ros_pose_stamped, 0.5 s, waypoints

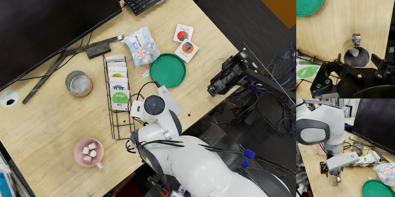R 406 -72 69, -1 0 -100, -97 22 1, 88. Camera 327 44 1170, 14 -15 -98, -71 -71 1
pose: {position: {x: 0.4061, y: -0.0720, z: 0.0693}, orientation: {x: 0.623, y: -0.782, z: -0.003, w: 0.002}}
gripper: {position: 0.0880}

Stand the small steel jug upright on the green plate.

pose: {position: {x: 0.4090, y: -0.0732, z: 0.0693}, orientation: {x: 0.625, y: -0.780, z: 0.003, w: 0.000}}
gripper: {position: 0.0876}
